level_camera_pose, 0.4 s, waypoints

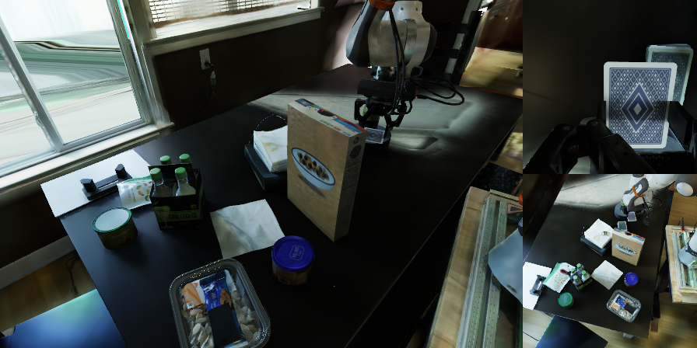R 326 426 779, -2 100 0, -90 -2 43, 62. Camera 545, -2 59 81, 100 4 0
R582607445498600500410498543062

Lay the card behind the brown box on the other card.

R568624451500600499411500547062
